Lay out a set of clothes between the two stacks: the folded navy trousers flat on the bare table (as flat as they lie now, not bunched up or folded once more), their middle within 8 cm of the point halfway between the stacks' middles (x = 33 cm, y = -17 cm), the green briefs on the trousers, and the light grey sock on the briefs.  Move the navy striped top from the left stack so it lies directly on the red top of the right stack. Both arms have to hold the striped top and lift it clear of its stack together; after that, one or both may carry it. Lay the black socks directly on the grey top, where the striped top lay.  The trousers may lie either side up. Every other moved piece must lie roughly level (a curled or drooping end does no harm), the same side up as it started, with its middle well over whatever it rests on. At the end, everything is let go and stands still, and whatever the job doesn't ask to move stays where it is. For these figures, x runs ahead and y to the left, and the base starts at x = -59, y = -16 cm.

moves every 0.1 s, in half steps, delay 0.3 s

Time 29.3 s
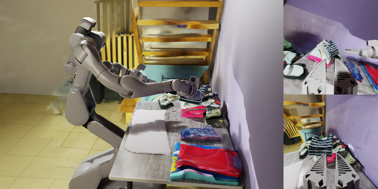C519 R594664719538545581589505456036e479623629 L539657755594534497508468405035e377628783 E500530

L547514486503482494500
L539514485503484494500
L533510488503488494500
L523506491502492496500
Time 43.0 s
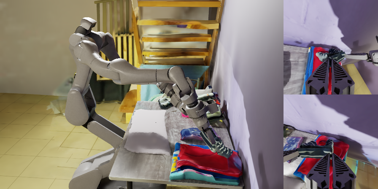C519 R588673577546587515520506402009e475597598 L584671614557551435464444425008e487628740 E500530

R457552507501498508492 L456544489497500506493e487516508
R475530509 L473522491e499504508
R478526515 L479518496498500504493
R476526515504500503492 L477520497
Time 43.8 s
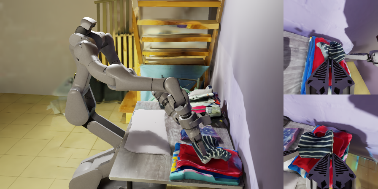C519 R577687576541590514519506402009e469603595 L574686613553554435468442425008e483631741 E500530

R483518510504498503492 L483508492498500502493e503498506
R487514512 L487504492e507496505
R494508515 L494502497
R494508517 L494502499498500502493
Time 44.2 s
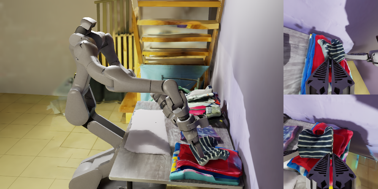C519 R574691575539591514519507402009e467604594 L571689612552554434469441426008e482633742 E500530

R492510515502498502492 L492504497
R490512513 L489504495
R494508513 L491502495
R494506513504500502530 L493498495496500502531
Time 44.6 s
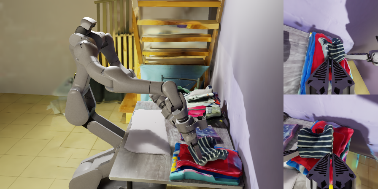C519 R573692575539591514520507402009e466604594 L570690612552555435469441426008e482632742 E500530

R498504514504500502530 L497494494496500500531
R497504508502500502522 L498496496498500500523e506496503
R497502494 L500504504e507496505
R497502492 L509502509
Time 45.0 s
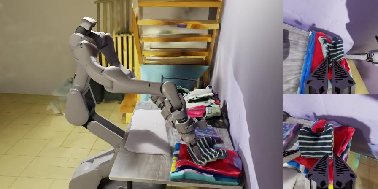C519 R572693577538591516520508402024e466605593 L569691611552554434469440426025e482633742 E500530

R499502494 L505500505
R500500496
hold
hold
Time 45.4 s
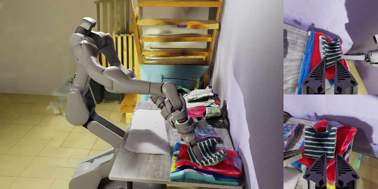C519 R572693578538591516520509402036e466605594 L568690611551554433469439427038e483632743 E500530

hold
hold
hold
hold
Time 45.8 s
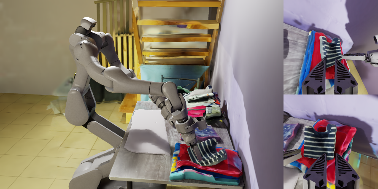C519 R572693577538591516520509402036e466605594 L568690611552554434470439427038e483633743 E500530

R496472498 L493468507
R494442497 L488436514
R489418495 L493428539506498497505
R486410500 L500436563511494495505
R474424501 L511464571513492492513
R464440504 L517492571515490490511
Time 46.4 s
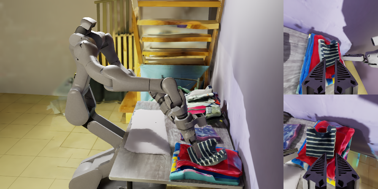C519 R570687577537592516520508402036e465602592 L568682614552554434470440426039e482634745 E500530

R458452503 L521508574517488490506
R468472500 L512506551511492495500
R470478500 L510508549511494495511e477518507
R468474506 L518506564513492492511e473520507
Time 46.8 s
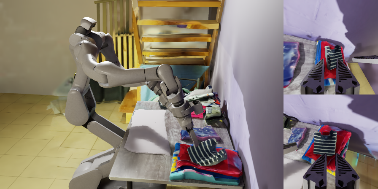C519 R566672578538591516520509402036e460597586 L571675628560557444472449419051e480636751 E500530

R464472504 L514508569515490492506
R472484501 L510508549511492495500
R486496500e485484490 L512506551511492495511
R496500500e491486493 L518506564515490492511e474516503
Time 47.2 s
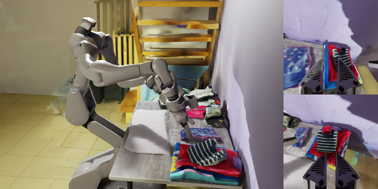C519 R560666579538591516520509402036e454595583 L574675639566558453474458413061e477639753 E500530

R509484495 L521506572517490490506e468520500
R506490499 L505508544510494497500
L508508547512494497511
L518506564515490492511
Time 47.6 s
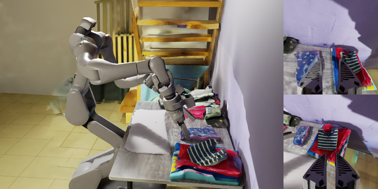C519 R556665579537592516520509402036e452593581 L579675652573558463478468408071e474641755 E500530

L521506576517488490506e465518496
L512506551511492493500e460520485
L501512538508496497511
Re496488497 L511510555511492495511
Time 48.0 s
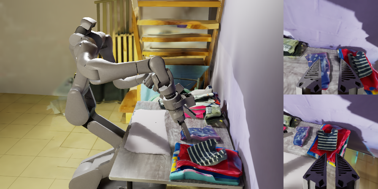C519 R557665579537591516520509402036e451592581 L582675664578556473483478404080e471643757 E500530

Re495486495 L521508576515488492506e474512499
R507486495 L515506555511492495500e468514486
R500500498 L507514541508496497510
R496506500 L513514555507494495510
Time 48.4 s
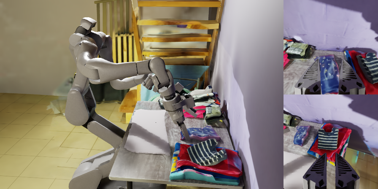C519 R556666580537592516520509402036e451592581 L586675675583554483488487402090e467646756 E500530

R496506500 L521514574509490493505e477510509
L516510552507492495500e475510493
L509518541504494500509
L515520555504494498509
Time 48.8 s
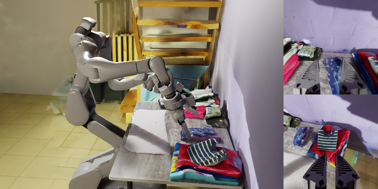C519 R557665579538591516520509402036e451591580 L589676687586551491493494400099e462647757 E500530

L521522572505492495505
L514518553506494497500e481506508
Re496486497 L514520553504496498508e481508506
Re496486497 L514528553500496498508
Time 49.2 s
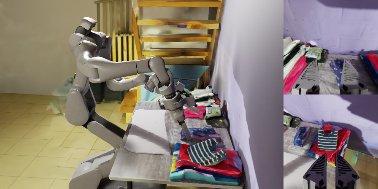C519 R557665579538591516520509402036e451590580 L593678697588548497498497400107e459649759 E500530

R511482495 L517528560502494498505
L514524551
R492510501 L511518541502496498506
R494508501 L510516535500496498506
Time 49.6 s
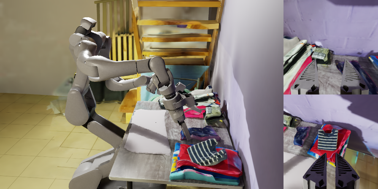C519 R557664579538591516520509402036e450589580 L597681708589546501502499400114e457650762 E500530

L508516529
L505514524
L504512518500498500500
L502512514
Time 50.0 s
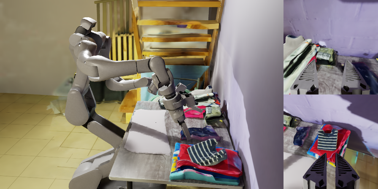C519 R557665579537591516520509402036e450589580 L599683716590544504505499400119e456650765 E500530

L502510514
Re496488497 L502510514
Re496486497 L502510514
R511482495 L501510512500498500500
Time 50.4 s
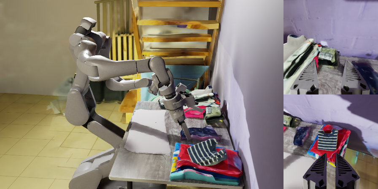C519 R557665579537591516520509402036e450588580 L600684719590544505506499400119e456650767 E500530

L501510510
R494508501 L499508506
R496506502 L498506504
L498506504
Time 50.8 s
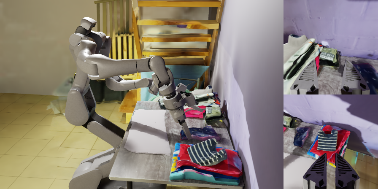C519 R558664579538591516520509402036e450587579 L601685721590543505506499400119e456650767 E500530

L498506504
L498506504
L500504504
hold
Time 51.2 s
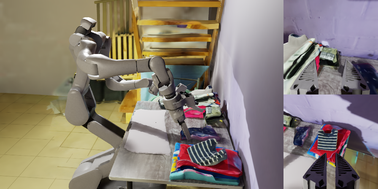C519 R557665579537591516520509402036e450587579 L601685721590543505506499400119e456650767 E500530

hold
hold
hold
L527510509501496508500
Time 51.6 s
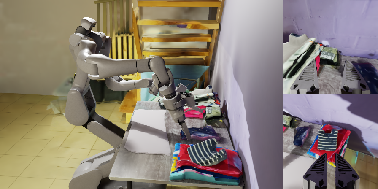C519 R557665579538591516520509402036e450587579 L601686722590544505507499400119e457649767 E500530

L553520518500490516500
L541508509499492510500
L534508502
L535522510
L534518512500498502500
L531512506
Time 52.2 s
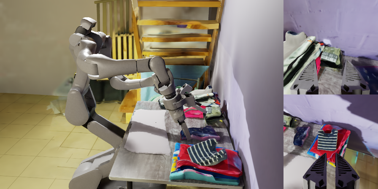C519 R557665579537591516520509402036e450587579 L608689724586549509511500401119e464647763 E500530

L526510499
L524508499
L514502498
L512500499
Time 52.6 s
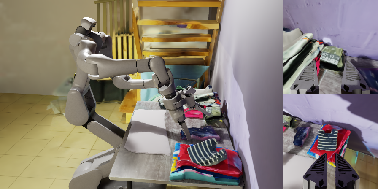C519 R557665579537591516520509402036e450587579 L614694726586551510512500401119e469645763 E500530

L512502499
L514504498
L512502497
L512502497
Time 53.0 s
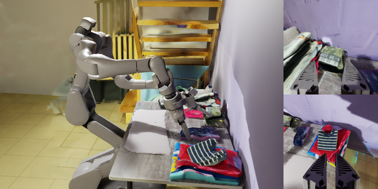C519 R557665579537591516520509402036e450587579 L616695726586551510512500401119e471643762 E500530

L512502497
L510500497
L506498497500500498460
L504496498500500498460
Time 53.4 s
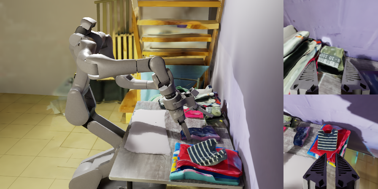C519 R557665579537591516520509402036e450587579 L618697726586551511512500401119e473642762 E500530

L502498496500502500460
L500498496500502500460
L500498498500500500460
hold
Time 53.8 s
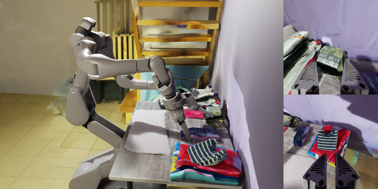C519 R557665579537591516520509402036e450587579 L619697726586550511512500401112e474642761 E500530

hold
hold
hold
hold
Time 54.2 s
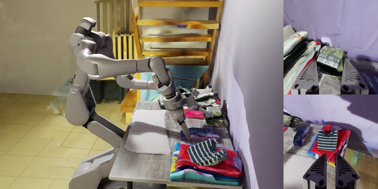C519 R557665579537591516520509402036e450587579 L619696725586550510512500401112e474642761 E500530

hold
L503472496
L505444491
L502424482
L497422478
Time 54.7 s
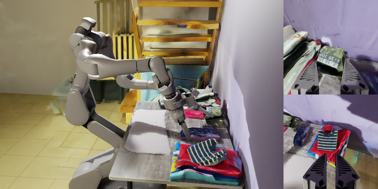C519 R557665579537591516520509402036e450587579 L619696725586550510512500401112e474642761 E500530

L488430467
L482438464
L487466475498500500460
L495488489498502500460
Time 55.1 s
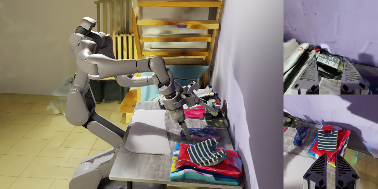C519 R557665579537591516520509402036e450587579 L619682721586550511512500401104e475641759 E500530

L498500498500500502460
L500502500500500500460
hold
hold
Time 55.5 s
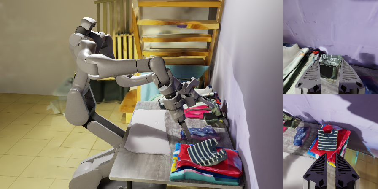C519 R557665579537591516520509402036e450587579 L617676717586550510512500401089e475641757 E500530

hold
hold
hold
hold
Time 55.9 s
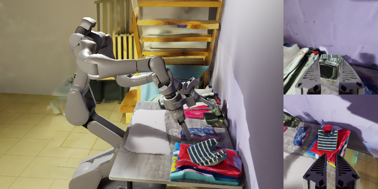C519 R557665579537591516520509402036e450587579 L617676717586550510512499401089e475641756 E500530

hold
L491502473500504500490
L483504444500510500490
L486502449500510500490
L486500451500508500490
L482500438500510500490
L482504438500510500490
L483504440500510500490
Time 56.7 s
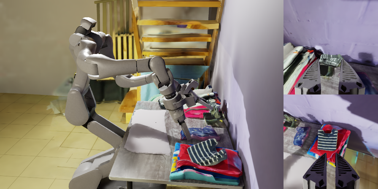C519 R557665579537591516520509402036e450587579 L615677709586550506507499400089e474641755 E500530

L480504432500512500490
L483504440500510500490
L483504442500510500490
L482502432500512500490
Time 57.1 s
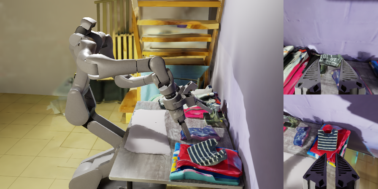C519 R557665579537591516520509402036e450587579 L611677696587550499499500400089e474641752 E500530

L484500437500510500490
L485500439500510500490
L482500432500512500490
L485500441500510498490
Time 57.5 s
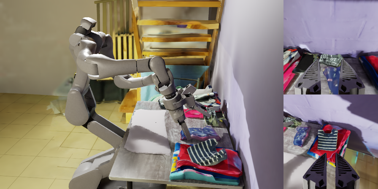C519 R557665579537591516520509402036e450587579 L607679684586551493492500400089e474641750 E500530

L489522459500506498490
L488548471500504500490e504498503
L473550489e490510515
L461542513
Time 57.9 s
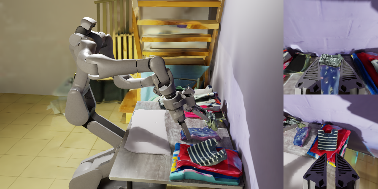C519 R557665579537591516520509402036e450587579 L603681672585550487485500401089e474640747 E500530

L450536518
L448530518
L465518514
L469516512
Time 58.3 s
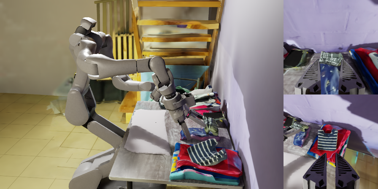C519 R557665579537591516520509402036e450587579 L598689670585550485483500401089e471642749 E500530

L469516512
L471518514
L477514511
L483512510
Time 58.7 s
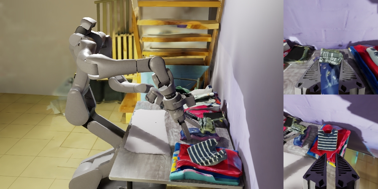C519 R557665579537591516520509402036e450587579 L591692672585550485483499401088e465646752 E500530

L485512508
L487514506
L487512506
L487512506
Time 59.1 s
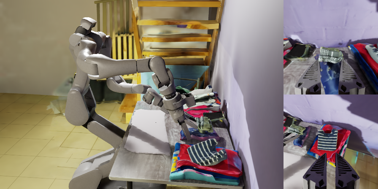C519 R557665579537591516520509402036e450587579 L587694674585550485483499401088e462647754 E500530

L487512506
L489512505
L493508505500500500533
L497506504500500500533
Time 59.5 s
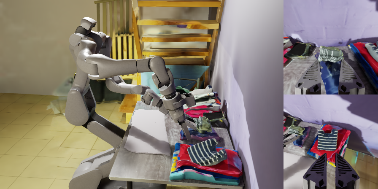C519 R557665579537591516520509402036e450587579 L585695674585550485483499401088e460648754 E500530

L498502502500500500529
L500498498500500500506
hold
hold
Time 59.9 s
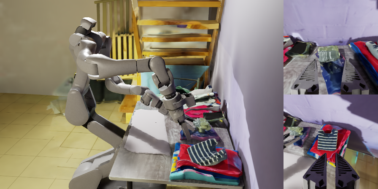C519 R557665579537591516520509402036e450587579 L584697675585550485483499401117e459649755 E500530

hold
hold
hold
hold
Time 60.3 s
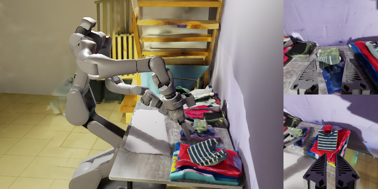C519 R557665579537591516520509402036e450587579 L584697675585550485483499401119e459649755 E500530

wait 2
L482474504
L466446506
L453432514500502502500
L450430522
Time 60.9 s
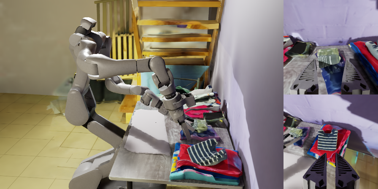C519 R557665579537591516520509402036e450587579 L583696675585550485483499401119e458649755 E500530

L463450547500508502500e457514529
L473474564500512504500e462510551
L474486570503514506500
L476486567503516506493
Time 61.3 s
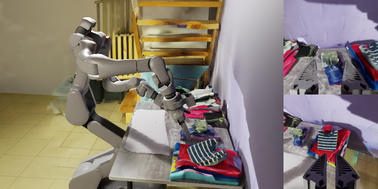C519 R557665579537591516520509402036e450587579 L575682678585550483481499402119e453651758 E500530

L481488573504516503493
L483490573504514503500
L487496546502510504500
L487494544502510504500
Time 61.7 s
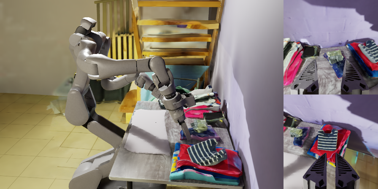C519 R557665579537591516520509402036e450587579 L571678692581553476472500404114e448651770 E500530

L485490556500514504500
L485488572502514504500
L485496546504510503500
L485496544504510503492e500466568
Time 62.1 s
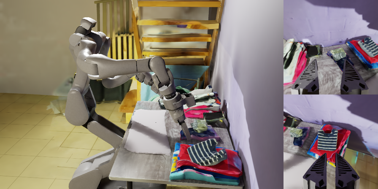C519 R557665579537591516520509402036e450587579 L569675703577556470464500407112e447649782 E500530

L483492556500514504492e495450591
L492488582504512502500
L490496548504510502500
L487498544504510502500e492448565
